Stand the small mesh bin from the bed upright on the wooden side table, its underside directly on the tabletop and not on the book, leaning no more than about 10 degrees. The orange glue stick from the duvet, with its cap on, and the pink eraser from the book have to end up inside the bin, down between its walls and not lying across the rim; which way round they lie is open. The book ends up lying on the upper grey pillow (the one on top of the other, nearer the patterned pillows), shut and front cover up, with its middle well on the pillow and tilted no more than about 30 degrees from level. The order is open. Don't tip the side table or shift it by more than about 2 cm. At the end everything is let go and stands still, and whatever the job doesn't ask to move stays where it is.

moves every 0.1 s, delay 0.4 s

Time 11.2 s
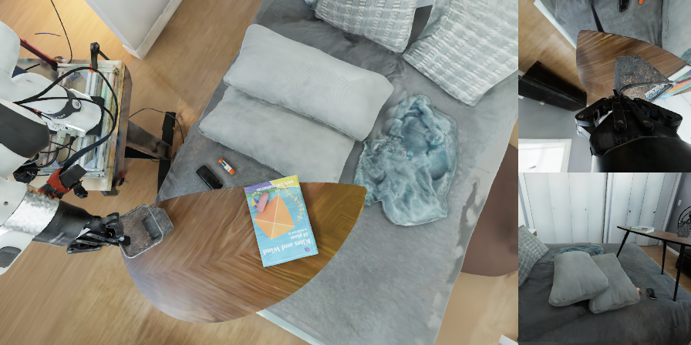C582 R421631223535584460586489551005e317546326

hold
hold
hold
hold
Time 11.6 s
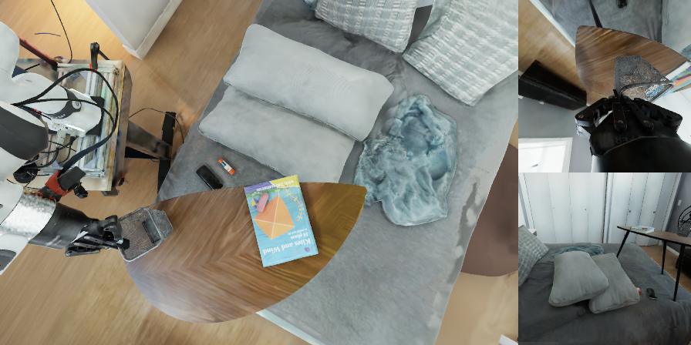C582 R422630222537583459586487550005e317546326

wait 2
R499503500
R499506500
R499508500
R499510500
R499512501
R499512502
R498512503
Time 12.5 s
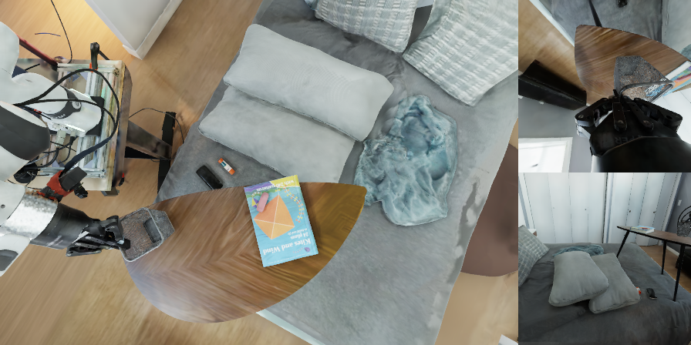C582 R422631222537583459586487550005e318546326

R498513504
R498512504
R498512504
R498512504
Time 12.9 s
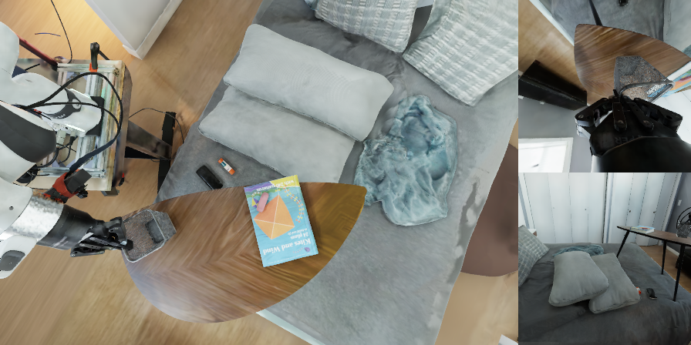C582 R422633221536583458586487549005e320546325

R498512505
R498512505
R498513505
R498512505
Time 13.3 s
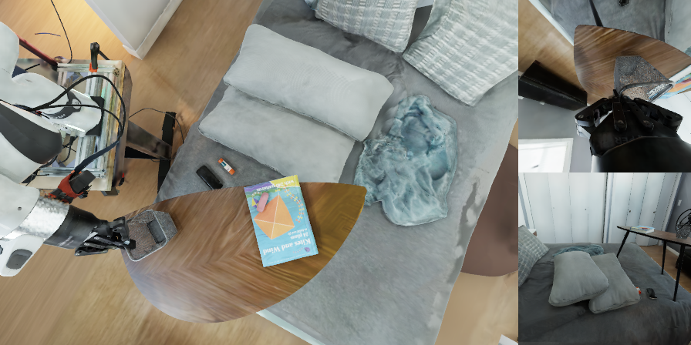C582 R422636221536583458586488549005e321546325

R498512505
R498512505
R498512505
R498513505
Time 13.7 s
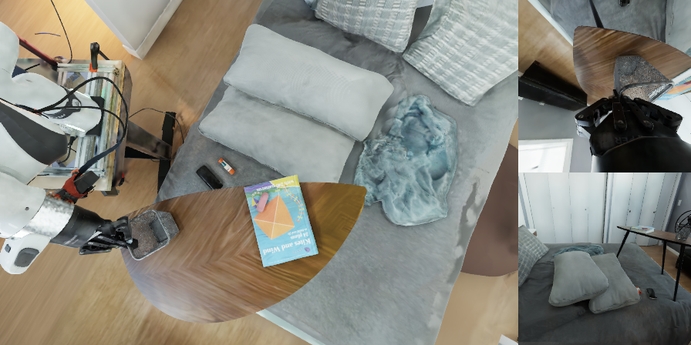C582 R422638221536583458586488549005e323546325

R498515506
R498517506
R500500500500500500496
R500500500
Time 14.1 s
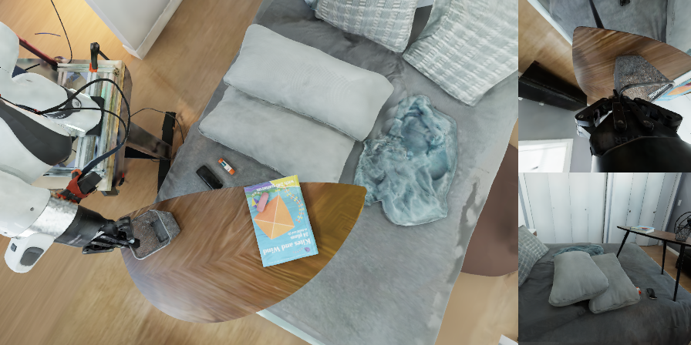C582 R422640220537583458586487549005e324547324

hold
hold
hold
hold
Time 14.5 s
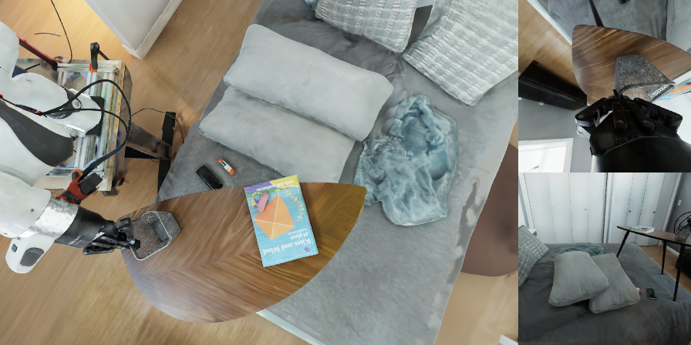C582 R423640220537582458586487549005e324547324

R499501501500500500522
R499500501500500500522
R499500501500500500521
R499501501500500500510
R498492503
R496483505
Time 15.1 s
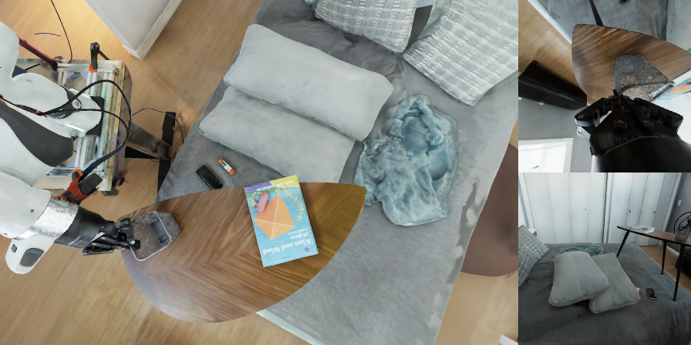C582 R423640219537582457586487549017e324547324

R493465509
R489450513
R492439518501502500500
R495434522500504499500
